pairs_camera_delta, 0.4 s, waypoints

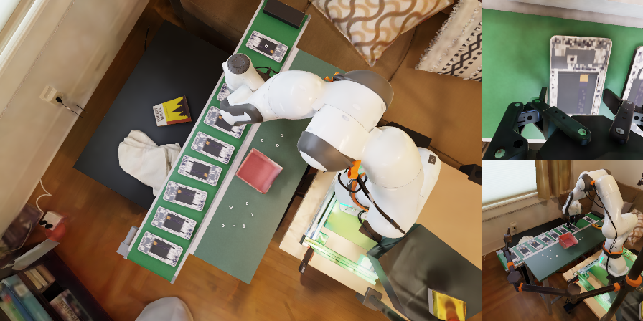R -9 -257 1181, 1 10 99, -42 91 -9, 89. Camera 1407, 0 -10 -100

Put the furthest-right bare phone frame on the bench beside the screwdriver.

position x=-4 y=-2 z=+3 rotation rx=-0.1 ry=-0.4 rz=+0.0 grip=+1
